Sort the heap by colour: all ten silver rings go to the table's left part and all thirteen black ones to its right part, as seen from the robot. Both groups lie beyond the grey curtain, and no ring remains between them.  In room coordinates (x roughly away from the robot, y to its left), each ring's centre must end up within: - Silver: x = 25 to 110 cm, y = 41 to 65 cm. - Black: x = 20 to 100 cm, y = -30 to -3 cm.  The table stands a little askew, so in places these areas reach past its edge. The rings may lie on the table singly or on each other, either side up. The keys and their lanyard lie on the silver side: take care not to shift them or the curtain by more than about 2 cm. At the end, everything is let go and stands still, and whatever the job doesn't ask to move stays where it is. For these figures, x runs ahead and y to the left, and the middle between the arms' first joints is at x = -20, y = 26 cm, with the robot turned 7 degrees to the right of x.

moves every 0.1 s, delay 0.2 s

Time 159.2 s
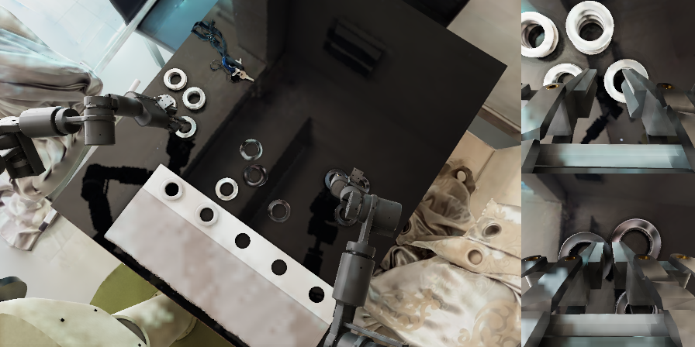C579 R571795302518594530586500449010e545709207 L443788349528593523564500423029e355734320

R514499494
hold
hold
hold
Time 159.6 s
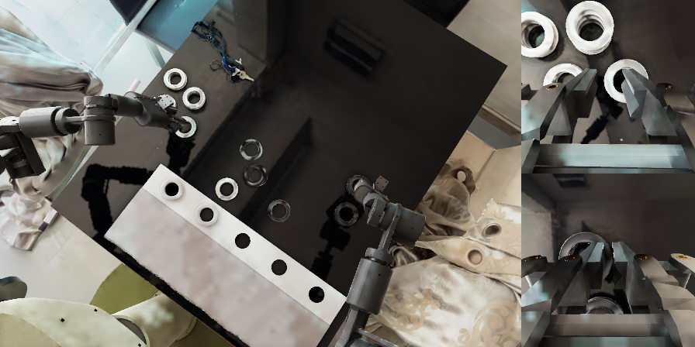C579 R583794298521593529581500441010e549708205 L443788349528593523564500423029e355734320

L505502495500502501500e505502498
L518507479499509501500e516506492
L534512460499518501500e527511484
L546513444499524501500e538514477
L551511434499527501500e544513472
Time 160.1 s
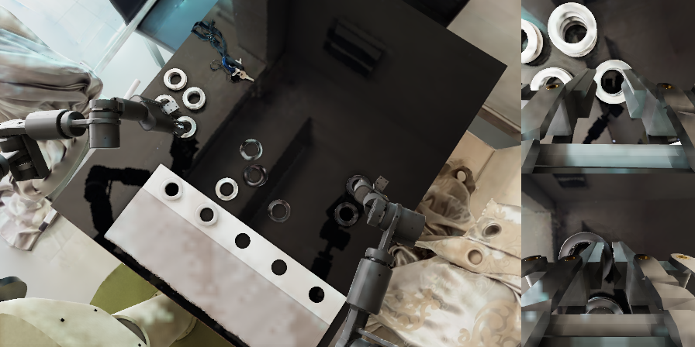C579 R583794298521593529581500441010e549708205 L449790344529594520557500418029e360735318

L550507430499528500500e544511469
L545503434499526499500e539507470
L536500446500520499500e531504474
L521499466500512499500e520501484
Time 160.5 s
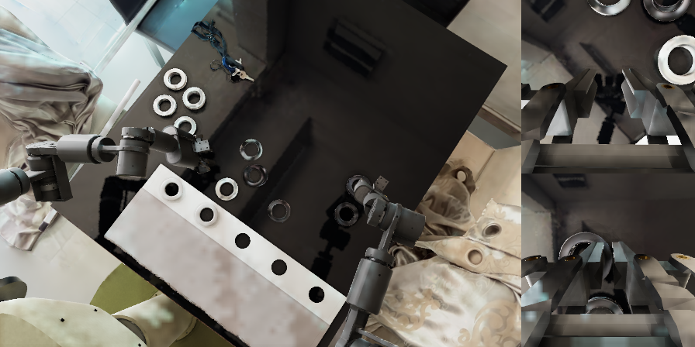C579 R583794298521593529581500441010e549708205 L470794317534594507520500402029e376740307

L508499487500505500500e508500493
L501500498
hold
hold
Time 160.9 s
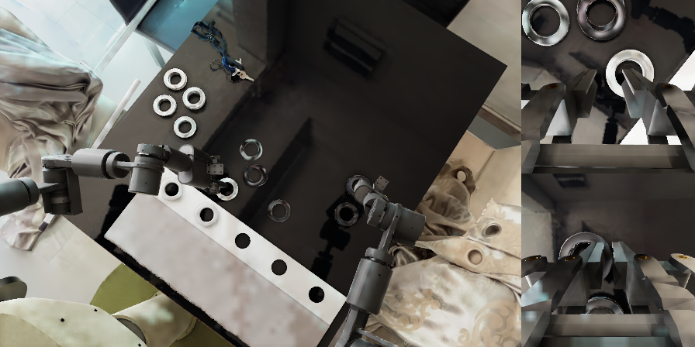C579 R583794298521593529581500441010e549708205 L477794305535594501504500400029e384741301

hold
R500501500 L502502500
R499502500 L504503500
R500502500 L504503499
R500502500 L504503499
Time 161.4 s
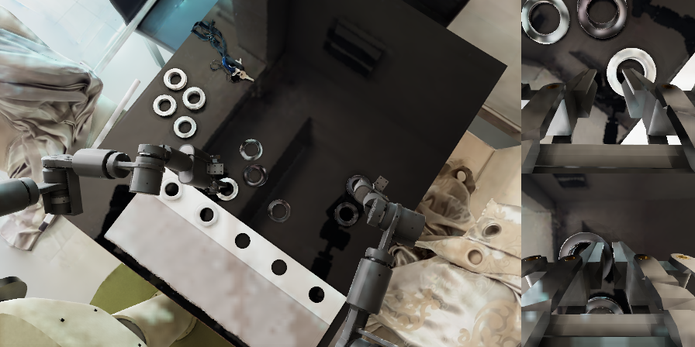C579 R583794298521593529581500441010e549708205 L478794305534594501504500400029e384741301

L503503499
R500501500 L503503499
L503503499
R501501500 L502502499
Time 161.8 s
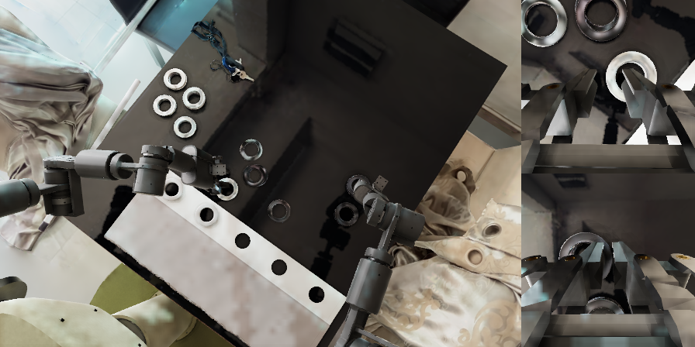C579 R582794299521593529581500441010e549708205 L479796305534594501504500400029e385741300

R500501500 L502502499
R500501500 L502501500
L501501500
R501501500 L500502500
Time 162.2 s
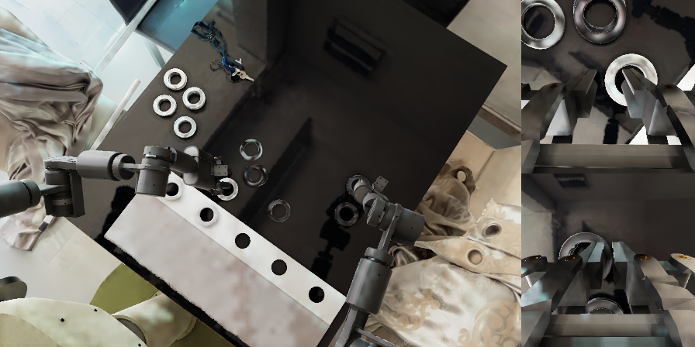C579 R582795298521593529581500441010e549708205 L480796305534594501504500400029e385741300

R500502501 L500503500
L500502500
L500502500
R500501500 L500503500
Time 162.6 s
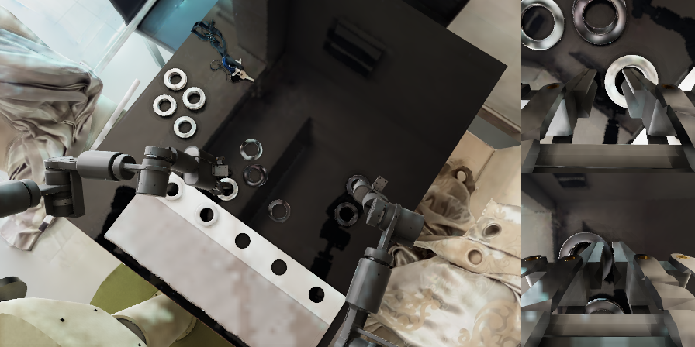C579 R582795299521593529581500441010e549708205 L480797305535594501504500400029e385741300

R500502500 L500503500
L500502500
R500501500 L500502500
R500502500 L500502500
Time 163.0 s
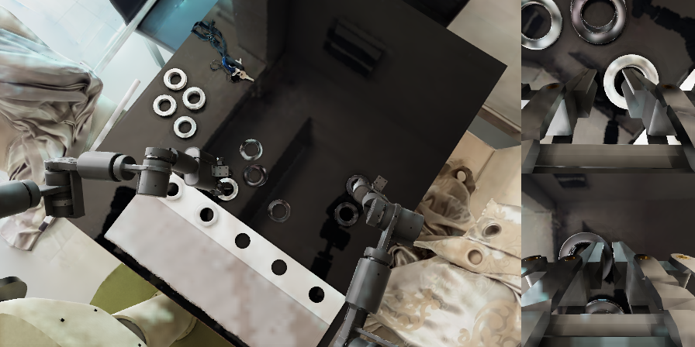C579 R582796299521593529581500441010e548708205 L480798304535594501504500400029e385741299

L500502499
hold
hold
hold
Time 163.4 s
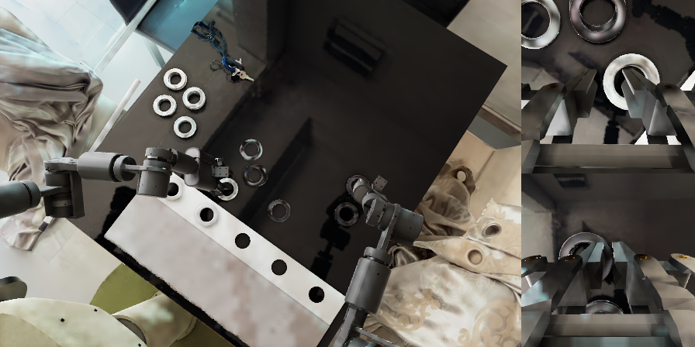C579 R582796299521593529581500441010e548708205 L480798304535594501504500400029e385742299

hold
R500500499500500500521 L501500500500500500495
R500500499500500500521 L500500500500500500495
R500500500500500500516 L500500500500500500495
L500500500500500500495
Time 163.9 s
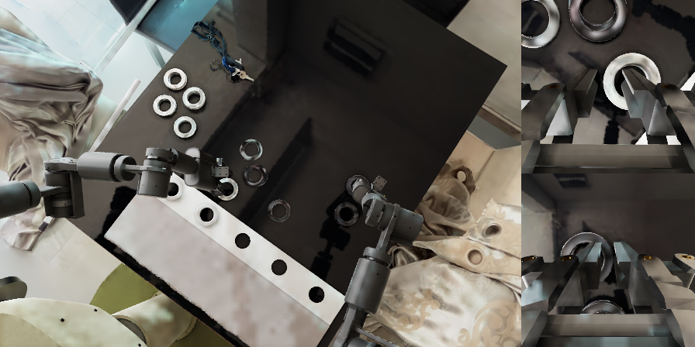C579 R582796299521593529581500442020e548708205 L480799304535594501504500400027e385742299

L500500500500500500495
L500500500500500500495
L500500500500500500495
L500500501500500500495
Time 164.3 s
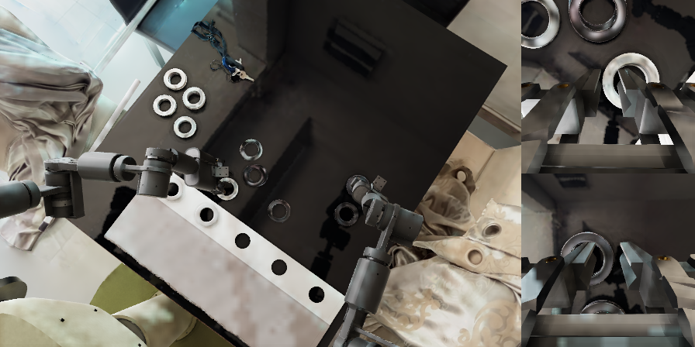C579 R582796299521593529581500442028e548708205 L480799304535594501504500400020e385742299

L500500500500500500495
L500500500500500500495
L500500500500500500495
L500500500500500500495
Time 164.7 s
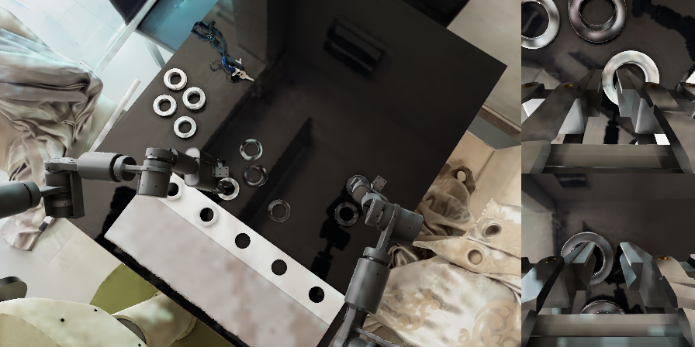C579 R582796299521593529581500442028e548708205 L480799304535594501504500400015e385742299

R500497500 L500494500500500500508
R500494500 L500488500
R500492500 L500485500
R500492500 L500486500
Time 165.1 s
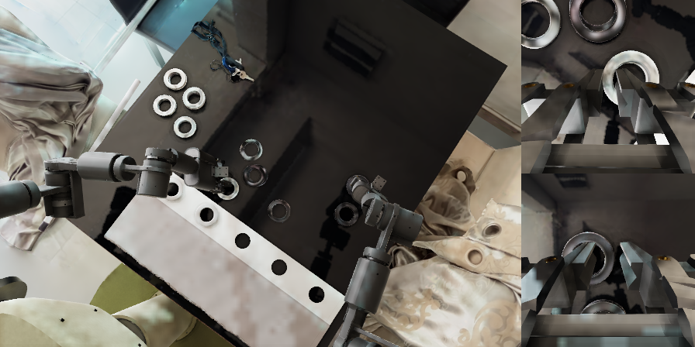C579 R582796299521593529581500442028e548708205 L480798304535594501504500400014e385742299

R500492500 L500486500
R501492500 L500486500
R501492500 L501485500
R500493500 L500486500
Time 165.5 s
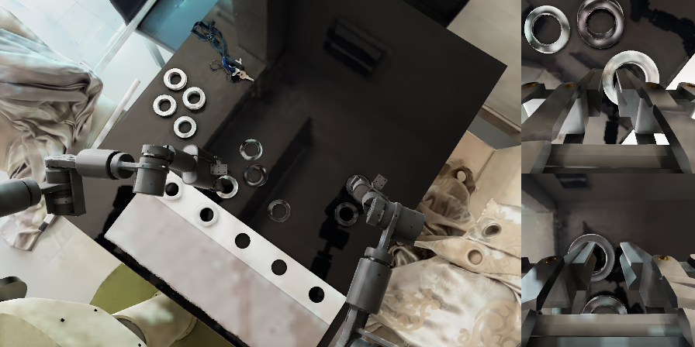C579 R582792299521593529581500442028e549708205 L480792305534594502504500400014e386739301

R499496500 L500492500
hold
hold
hold
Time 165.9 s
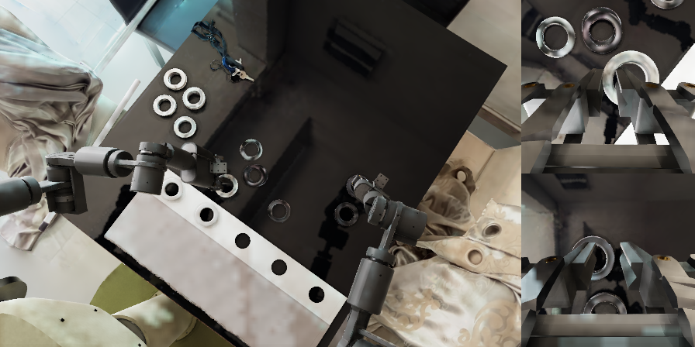C579 R582790299521593530581500442028e550707205 L480787305535594502504500400014e387738302

L491504513499498500500e491502505
L469512548498492501500e470506518
L443515586499486501500e447506531
L425510603500483500500e433503534
L426501594502484499500e435498528
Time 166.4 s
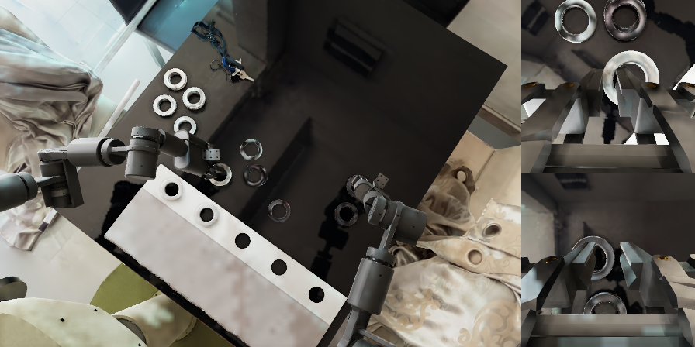C579 R581790299521593529581500442028e550707205 L471790318534594502512498401014e380738306

L448496563502489499500e456496517
L478497525501496499500e482498506
L496500504
hold
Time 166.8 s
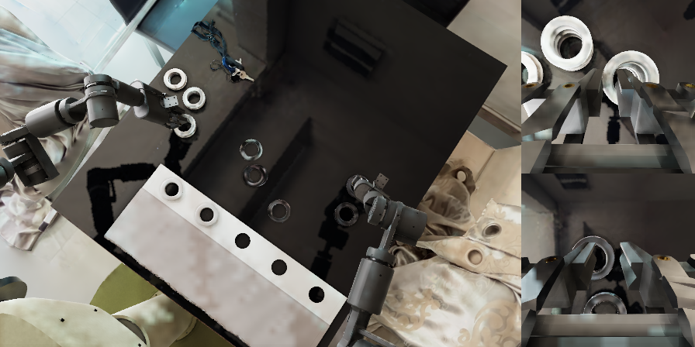C579 R581790299521593529581500442028e550707205 L446790350534594511530500405014e358738316

hold
hold
R498499501500499500500e501501499
R491498503501497499500e502504497
R481497506502494499500e504509493
